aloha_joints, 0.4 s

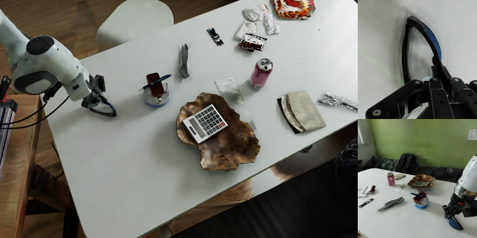R joints 40 23 -6 -151 14 190 47, 405 226 35, 23 7 -97, 42 89 16, 9. Camera 648 -308 897, 4 45 -89, 100 -8 0
[0.700, 0.410, -0.100, -2.632, 0.252, 3.316, 0.813, 0.10]

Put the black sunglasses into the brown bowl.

[0.893, 0.301, -0.275, -2.664, 0.304, 3.219, 0.801, 0.00]
